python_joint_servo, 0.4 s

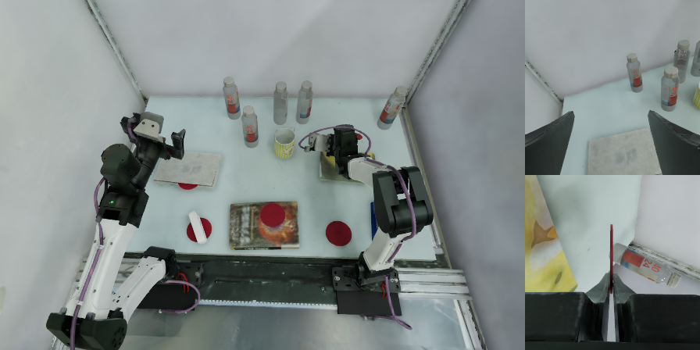R joints 12 101 53 12 15 -79, 468 -287 109, 83 -10 -55, 54 -6 84, 4. L joints -7 44 49 -4 5 14, 307 270 363, 98 -19 4, -18 -96 -23, 87. Camera -175 -24 950, 50 5 -86, 4 -100 -3
right.servo_j([0.201, 1.755, 0.928, 0.212, 0.271, -1.385])
right.gripper.move(0.004)
left.servo_j([-0.118, 0.763, 0.859, -0.070, 0.085, 0.244])
left.gripper.move(0.087)

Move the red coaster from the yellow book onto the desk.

right.servo_j([0.130, 1.946, 1.189, 0.155, 0.175, -1.450])
right.gripper.move(0.000)
